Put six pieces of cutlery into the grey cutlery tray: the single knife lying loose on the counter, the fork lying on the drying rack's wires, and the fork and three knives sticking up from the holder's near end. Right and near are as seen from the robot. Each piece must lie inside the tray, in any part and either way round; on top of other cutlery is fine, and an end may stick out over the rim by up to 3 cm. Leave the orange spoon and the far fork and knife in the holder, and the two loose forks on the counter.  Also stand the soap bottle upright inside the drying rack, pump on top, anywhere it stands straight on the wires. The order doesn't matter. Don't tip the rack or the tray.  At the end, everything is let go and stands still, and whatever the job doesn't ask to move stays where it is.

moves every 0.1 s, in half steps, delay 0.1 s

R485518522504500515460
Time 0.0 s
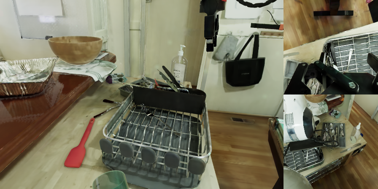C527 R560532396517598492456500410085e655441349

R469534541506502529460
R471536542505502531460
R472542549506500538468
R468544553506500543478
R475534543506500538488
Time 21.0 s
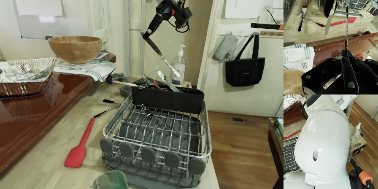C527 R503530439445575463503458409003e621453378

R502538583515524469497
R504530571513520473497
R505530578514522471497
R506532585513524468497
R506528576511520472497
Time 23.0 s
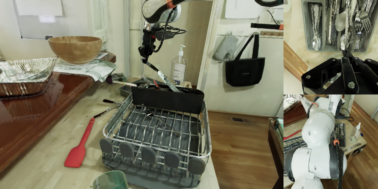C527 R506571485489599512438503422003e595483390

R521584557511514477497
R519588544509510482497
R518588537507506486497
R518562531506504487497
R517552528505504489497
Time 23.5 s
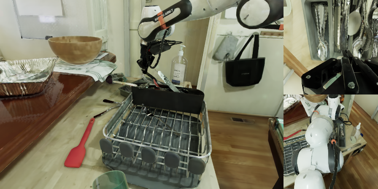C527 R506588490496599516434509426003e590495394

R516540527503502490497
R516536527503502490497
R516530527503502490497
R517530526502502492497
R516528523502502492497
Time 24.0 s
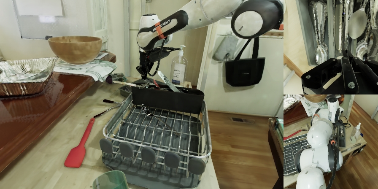C527 R506595491498599517433511426003e589501395

R514526522502502492497
R515524520501502494497
R514522522501502494497
R515522520501502494497
R513522519501502494497
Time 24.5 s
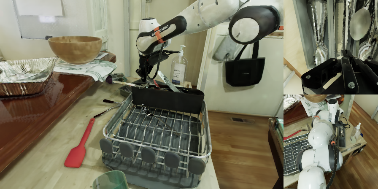C527 R505599492498599517433512426003e588504396

R514518518501502494497
R515514516
R515508516
R517506515
R517504515
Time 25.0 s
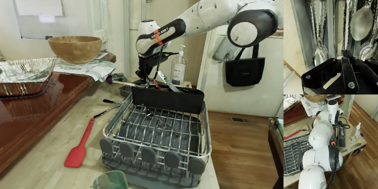C527 R505601492499598517434512426003e588507397

R517504515
R515504514
R514502509
R510500503
R507498499
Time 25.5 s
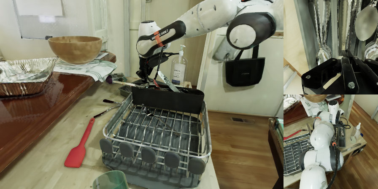C527 R506601495500598518433513427003e588508398

R505496498
R504496497
R502496496
R500498496
R500498496
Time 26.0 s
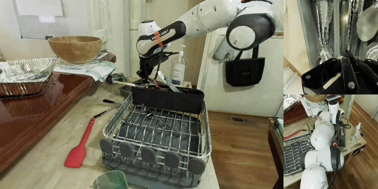C527 R507601495501598518433514427003e589509398

R500498496
R500498496
R500498496
R500498496
R500498496
R500498496
R500498496
R500496496500498500515
R501496498500498500515
R501476498500498500514
R503456499
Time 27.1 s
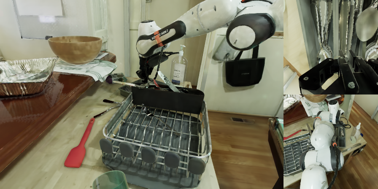C527 R506600495501598518434514427018e589506398

R514424489495492506516
R527398480490484511516
R546384464485472517516
R556376452481464526507
R563378442478460532500
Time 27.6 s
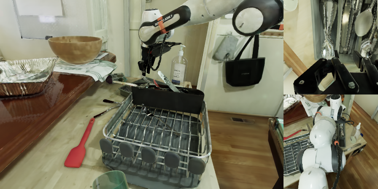C527 R509583493495599514442508419034e594494396

R568382437476458535500
R567388426476458535500
R564394418478458536500
R562406399479458534500
R561414383479458534500
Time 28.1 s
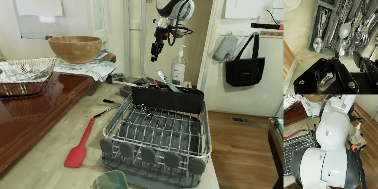C527 R519561483474596495468487406034e609470393

R554434379482464529500
R546452382483470525500
R539466390485476522500
R534476397489480519500
R532482402489482519500
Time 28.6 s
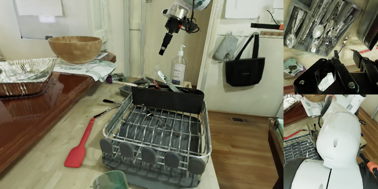C527 R525550462464590478492474404034e621457385

R531482404490484517500
R528482405490486517500
R529480407490486517500
R528480409490486517500
R526482408490486517500
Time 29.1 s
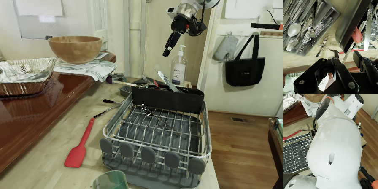C527 R528547441460585466510467406034e628450377

R524486409489486519500
R521488410490486520500
R514502420491488518500
R507512435493492514500
R500518449494494513500
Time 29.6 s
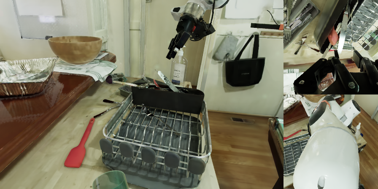C527 R530546424458580457523463410034e632447371

R496520462495496511500
R494518475495498511500
R492514485496500509500
R494510495497504507500
R491508500497504505500
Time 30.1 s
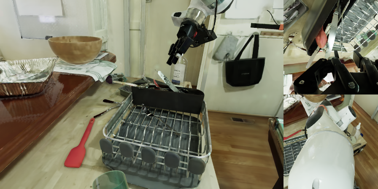C527 R530549416457577452530462413034e633446370

R490510502497504505500
R488512501497504505500
R487514500497504507500
R488516503497504505500
R489514508497506505500
